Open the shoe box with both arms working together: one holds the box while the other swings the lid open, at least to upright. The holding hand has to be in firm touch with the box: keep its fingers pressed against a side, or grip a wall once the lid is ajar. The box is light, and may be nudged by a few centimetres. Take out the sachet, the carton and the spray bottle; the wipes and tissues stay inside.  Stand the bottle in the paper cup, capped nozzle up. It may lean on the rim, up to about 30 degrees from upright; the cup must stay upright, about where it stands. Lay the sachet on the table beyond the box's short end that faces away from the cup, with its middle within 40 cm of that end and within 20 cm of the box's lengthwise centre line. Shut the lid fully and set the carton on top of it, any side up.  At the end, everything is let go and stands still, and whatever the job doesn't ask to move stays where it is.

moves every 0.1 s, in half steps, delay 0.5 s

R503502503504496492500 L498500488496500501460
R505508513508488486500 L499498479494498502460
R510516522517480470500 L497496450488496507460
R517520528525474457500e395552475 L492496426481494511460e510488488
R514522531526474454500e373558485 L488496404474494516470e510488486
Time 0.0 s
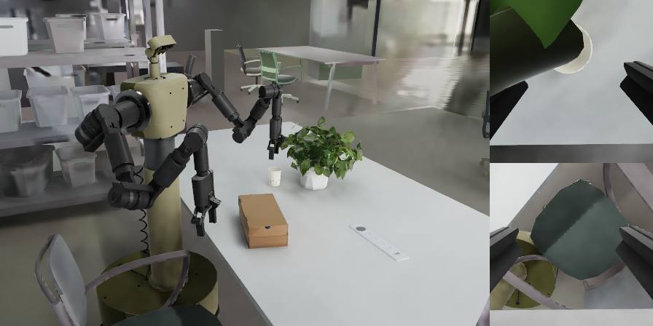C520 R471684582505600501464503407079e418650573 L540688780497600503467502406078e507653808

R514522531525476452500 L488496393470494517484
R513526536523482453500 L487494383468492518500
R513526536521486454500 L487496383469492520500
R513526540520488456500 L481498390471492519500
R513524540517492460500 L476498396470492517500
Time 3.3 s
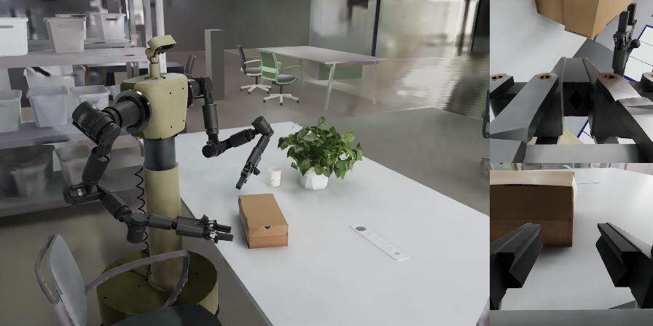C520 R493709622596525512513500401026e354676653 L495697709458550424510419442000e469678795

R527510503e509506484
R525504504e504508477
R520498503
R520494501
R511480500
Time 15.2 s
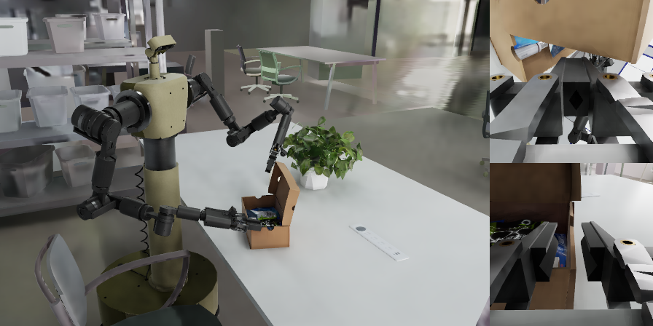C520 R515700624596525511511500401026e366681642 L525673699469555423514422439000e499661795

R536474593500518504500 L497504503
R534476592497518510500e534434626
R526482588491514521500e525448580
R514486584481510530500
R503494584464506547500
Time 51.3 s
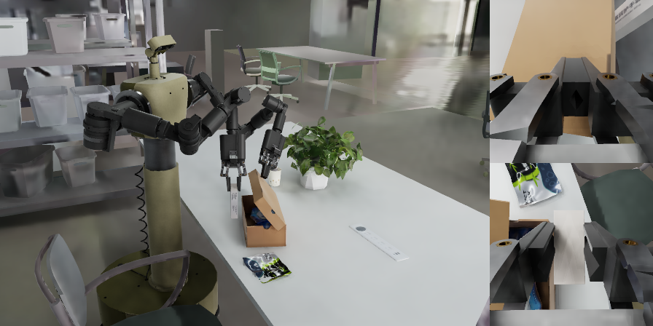C520 R492668634503592460400500493024e454616615 L518678685474568432415450482000e502656788

L475548496
L487538499502500499500
L496520500
L498506501
hold
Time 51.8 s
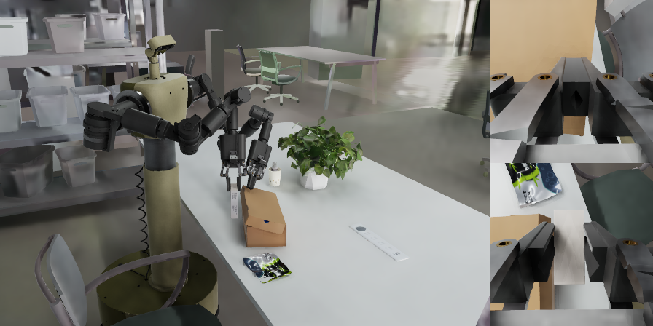C520 R492668634503592460400500493024e454616615 L506690683474571434415451481000e494664789

hold
R507500502499496498490 L507494506501500502540
R515500505499492498490 L514490514501500502540
R530502512500480500490 L527480528500500500540
R545502518500470500490 L540470539501500497540
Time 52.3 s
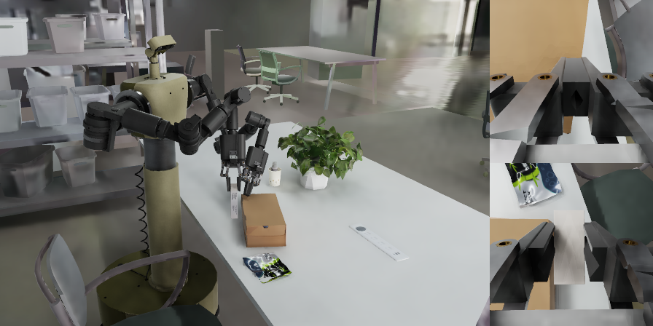C520 R492668634503592460400500493024e455615615 L504694683475571434415451480000e491667790

R557500522500462500490 L546464545499500498538
R565500525500456500490e503472503 L547462547500500500528
R565500527499456498490 L548462548500500500513
R565502525499456498490 L548462548
R547506519500468500490 L547464547
R533510514500480500490 L544466544
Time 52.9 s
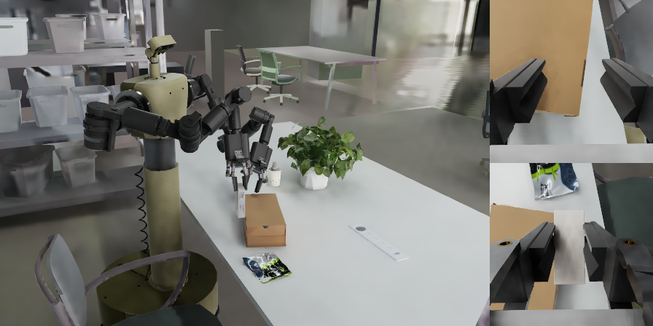C520 R504669638513592462406500467023e455612616 L512688691474571434415451480069e497663794

R517516506500490500490 L533474531
R505518502 L520482520
R500518500 L510492509
R500516500 L503498503
R500510500
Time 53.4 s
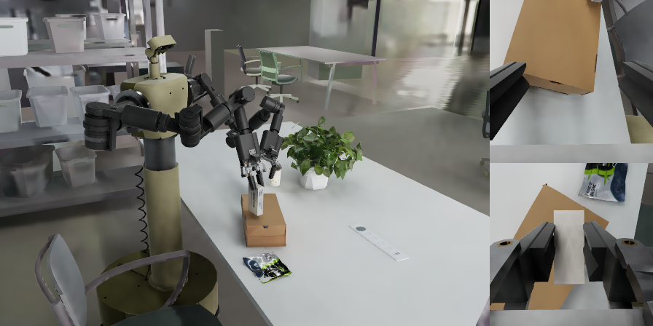C520 R517670643525591468420501440023e455610616 L524679703474571434415451480076e503657799

hold
hold
hold
R500500500500498500540
R500500500502498499540
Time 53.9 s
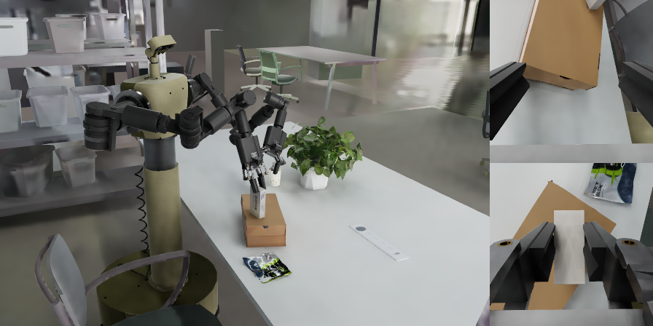C520 R517673643525591468420501440023e455611616 L526677705474571434415451480076e505655801

R500500500500500500540
R500500500500500500527
R501500502500500500514
R500500500500500500507
hold
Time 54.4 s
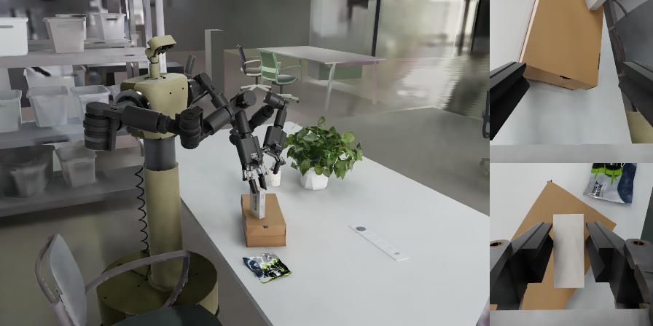C520 R517673643525591468420501440050e455611616 L526677705474571434415451480076e505655801

hold
hold
hold
R498498501
R498496501
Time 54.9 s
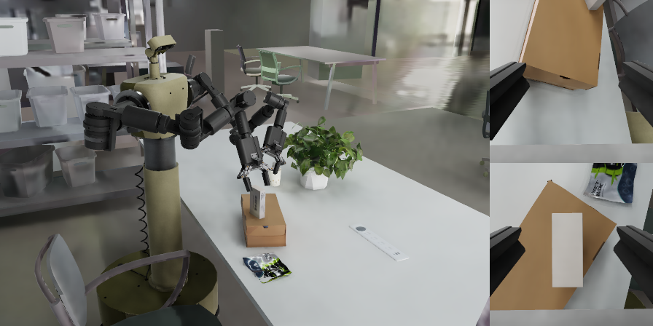C520 R517673643525591468420501440076e455610616 L526677705474571434415451480076e505655801

R494480507
R490464514
R486454509
R484452502
R478458480
R473464461
R470472443
R469478435
R477486449
R486490467
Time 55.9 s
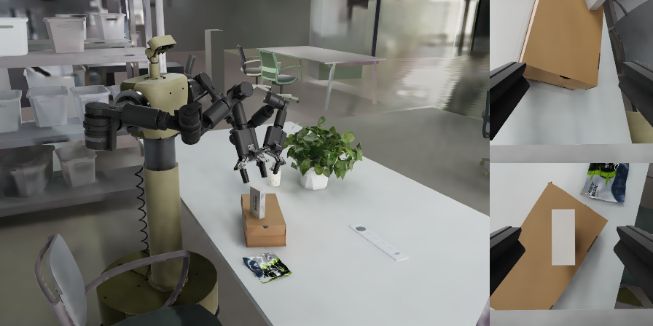C520 R512662642525591468420501440076e455607613 L526677705474571434415451480076e505655801

R494494485
R499498496
hold
hold
hold
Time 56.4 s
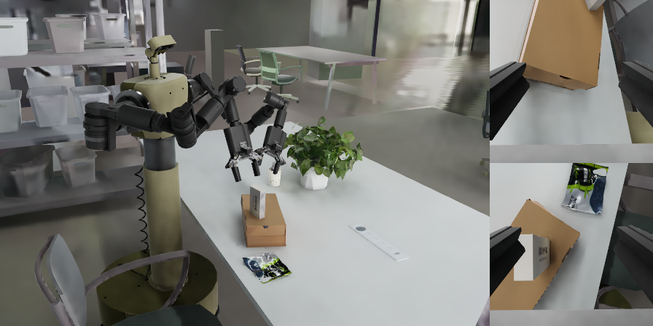C520 R506658631525591468420501440076e453606603 L526677705474571434415451480076e505655801

hold
hold
hold
hold
hold
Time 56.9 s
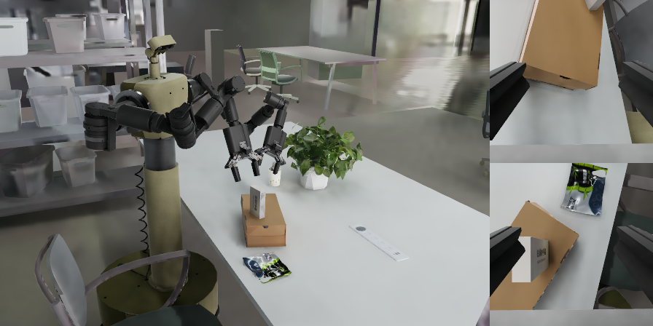C520 R506658630525591468420501440076e453606602 L526677705474571434415451480076e505655801

hold
hold
hold
hold
hold
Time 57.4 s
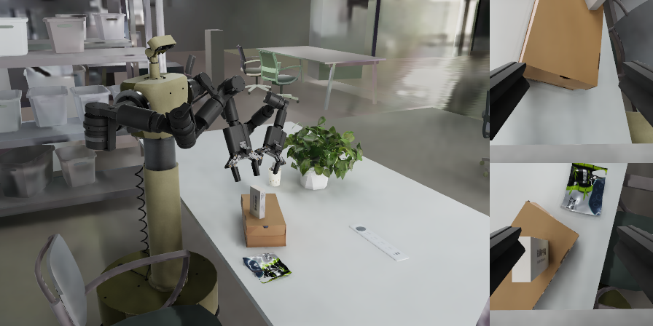C520 R506658630525591468420501440076e453606602 L526677705474571434415451480076e505655801

done
